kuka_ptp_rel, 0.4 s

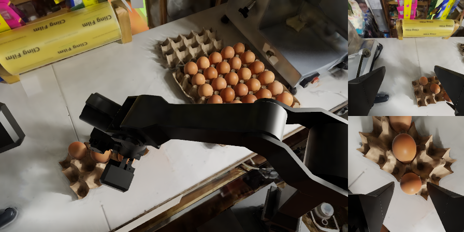R joints 39 101 68 -38 -2 -6, 295 16 64, 22 23 -95, 71 -71 -1, 59. L joints -2 70 75 -45 0 -1, 351 219 290, 76 -3 -65, -3 -100 1, 86. Camera 70 5 611, 43 -23 -87, -47 -88 1

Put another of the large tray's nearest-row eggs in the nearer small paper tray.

R: PTP_REL {A1 0.12, A2 -0.36, A3 0.65, A4 -0.98, A5 0.21, A6 0.16}
R: GRIP(58.1)
